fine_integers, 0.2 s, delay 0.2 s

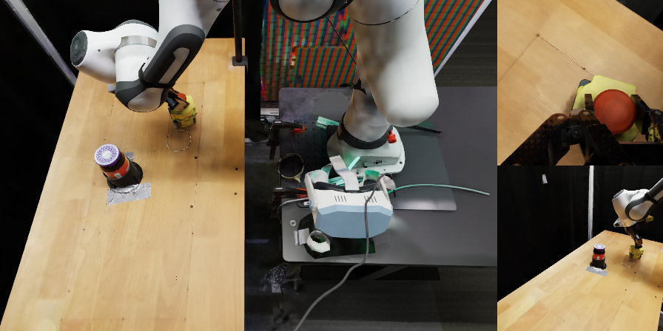R 508 -96 113, -37 -34 -87, -66 75 -1, 41. Camera 266 491 865, 3 -45 -89, -100 -6 0
50843,-9624,11349,9282,-24742,2616,4120

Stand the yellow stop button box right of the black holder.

57352,-8033,12059,10090,-24070,2966,129
